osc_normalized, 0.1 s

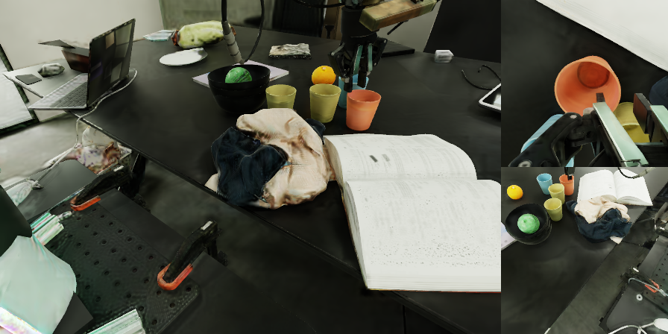R 704 -58 118, 12 -5 -99, -90 42 -13, 33. Camera 56 -314 371, 60 54 -59, 66 -75 -3

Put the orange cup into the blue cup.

[0.009, -0.008, -0.050, -0.029, -0.010, -0.001, 0.23]
